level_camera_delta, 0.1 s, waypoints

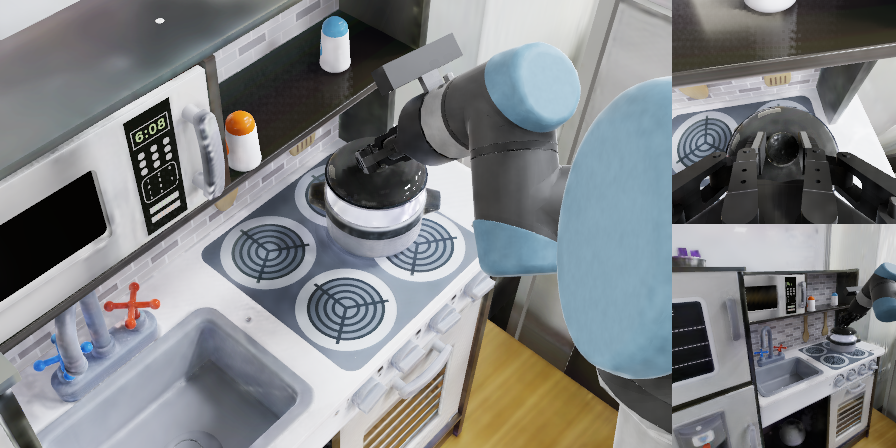R 50 653 706, -41 75 53, 79 1 61, 29. Camera 782, 0 74 67, 100 0 0

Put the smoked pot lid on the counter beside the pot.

R500498500501500500472
